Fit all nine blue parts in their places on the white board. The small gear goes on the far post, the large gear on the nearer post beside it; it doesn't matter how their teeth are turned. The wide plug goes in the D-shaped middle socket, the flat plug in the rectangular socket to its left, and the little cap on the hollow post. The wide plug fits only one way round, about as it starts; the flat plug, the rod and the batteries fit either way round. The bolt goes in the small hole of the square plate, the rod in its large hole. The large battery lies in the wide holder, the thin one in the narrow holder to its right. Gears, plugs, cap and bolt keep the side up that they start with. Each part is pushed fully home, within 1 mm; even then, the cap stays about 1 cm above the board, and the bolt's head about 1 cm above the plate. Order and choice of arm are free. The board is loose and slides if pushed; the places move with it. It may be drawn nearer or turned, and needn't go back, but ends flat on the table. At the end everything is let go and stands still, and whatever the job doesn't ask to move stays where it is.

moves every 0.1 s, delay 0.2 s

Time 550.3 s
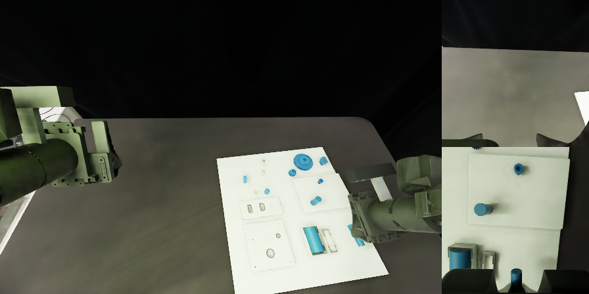C556 R583629270495597523598501520012 L440588295496567574600499506073

R482510495499506500490
R487507498501505500490
R492506500501505499490
R495506500501504499490
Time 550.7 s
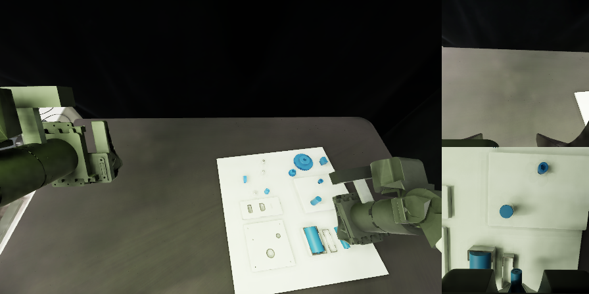C556 R576631268495598522598501518012 L440588295496567574600499506073

R496506501502503499490
R496507500
R497505500
R498505500
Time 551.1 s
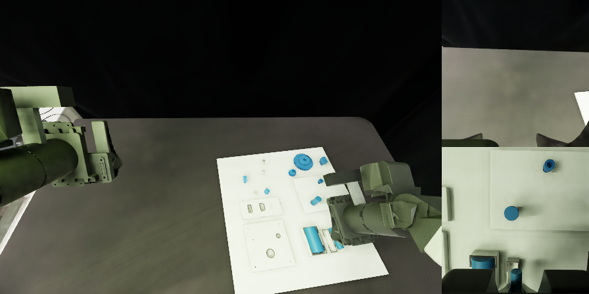C556 R574634268496597522599500516012 L440588295496567574600499506073

R498506501
R498505500
R498502500
hold
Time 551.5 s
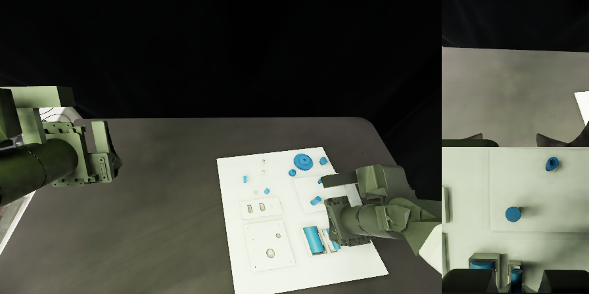C556 R573636268497597523599500516012 L440588295496567574600499506073

hold
hold
R499502500499501500490
R499503499498501501490
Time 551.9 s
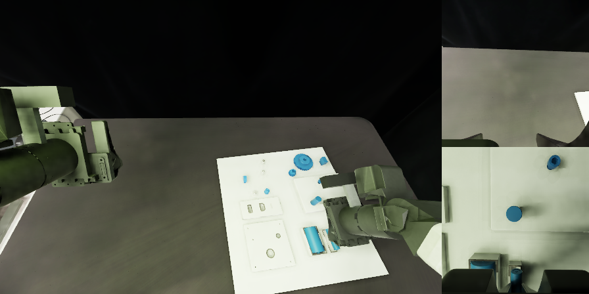C556 R573636268497597523599500515012 L440588295496567574600499506073

R499504499
R499503499498501501490
R499504498498501501490
R499504498497500501490
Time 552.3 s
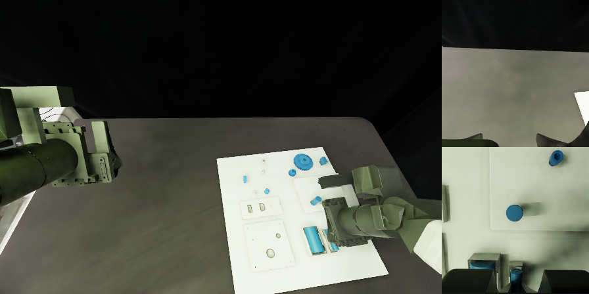C556 R573637268497598521599500515012 L440588295496567574600499506073

R499504498
R499504498497500501490
R499503498
R499503498
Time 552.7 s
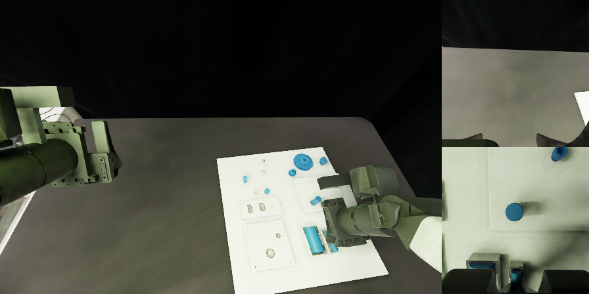C556 R573639267497598519599501515012 L440588295496567574600499506073

R499502498
R499501498
R499502499
R499502500
R499502502500500500490
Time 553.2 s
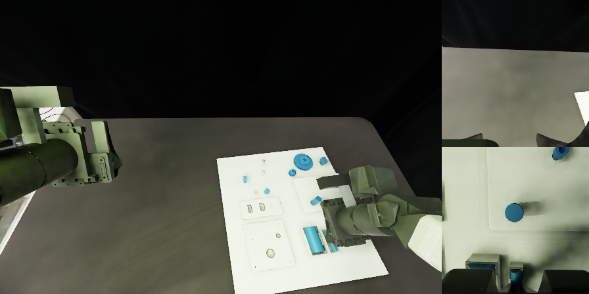C556 R573639267497598518599501515012 L440588295496567574600499506073

R498501503
R498501502
R499501502
R499501502
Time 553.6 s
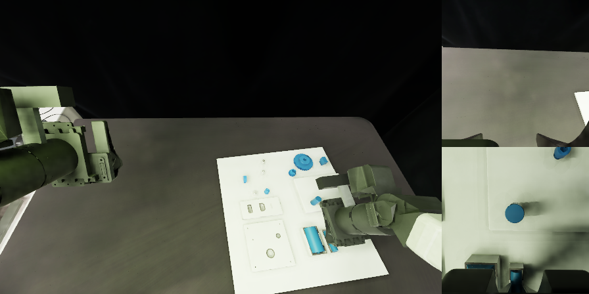C556 R573640267497598517599500515012 L440588295496567574600499506073

R499501502
R498501502
R499500502
hold
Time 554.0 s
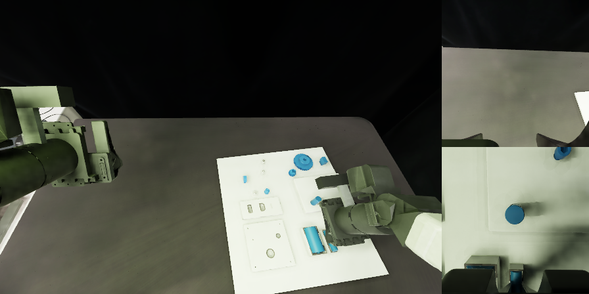C556 R573640268497598517599500515012 L440588295496567574600499506073

hold
R499500501504500501490
R500500501508500500490
R500501500510500501490
R500502499510501501490
R499502499507500501490
R498502499503500501490
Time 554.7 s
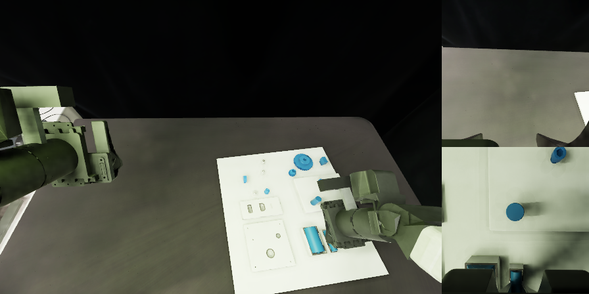C556 R573640268498597524599499515012 L440588295496567574600499506073

R498502500
R499502500
R499502500
R499502500
